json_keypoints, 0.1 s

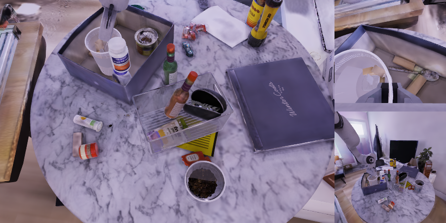R 433 158 130, -39 -10 -92, 7 99 -14, 3. Camera 593 -433 670, 3 45 -89, 100 -7 0
{"arm": {"points": [479.3, 169.9, 240.5, 432.2, 146.3, 132.1, 433.7, 168.8, 128.9]}}

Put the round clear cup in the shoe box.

{"arm": {"points": [487.5, 171.3, 236.1, 439.9, 150.2, 127.5, 441.5, 169.9, 124.8]}}
